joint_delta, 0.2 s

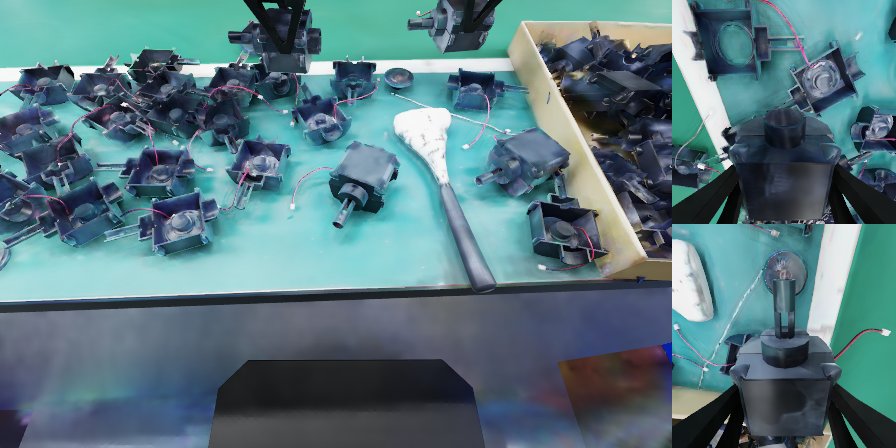R joints -103 17 114 -44 -95 74 71, 680 -152 109, 0 0 -100, 99 14 0, 59. L joints 108 -19 -115 68 101 -51 -74, 619 84 115, -1 0 -100, -100 9 1, 59. Torso joints 180. Base. Camera 219 27 316, 51 -1 -86, 0 -100 0

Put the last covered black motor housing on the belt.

R500500500500500500500459 L488517500444496451499459 B500500500
